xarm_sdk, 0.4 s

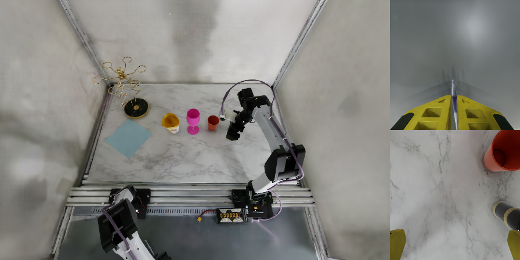R 294 -192 178, 9 32 -94, 96 -29 -1, 89. L -266 138 21, 14 27 -95, -58 80 14, 3. Camera -159 -6 948, 50 -1 -87, 0 -100 1
right.set_servo_cartesian([294.3, -191.7, 177.5, -179.3, -19.2, 72.9])
right.set_gripper_position(812)
left.set_servo_cartesian([-265.6, 137.6, 21.3, 171.6, 15.3, -146.3])
left.set_gripper_position(31)

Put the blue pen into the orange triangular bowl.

right.set_servo_cartesian([294.5, -191.7, 177.8, -179.3, -19.2, 72.8])
left.set_servo_cartesian([-260.3, 139.1, 57.4, 171.0, 14.1, -146.5])
left.set_gripper_position(0)
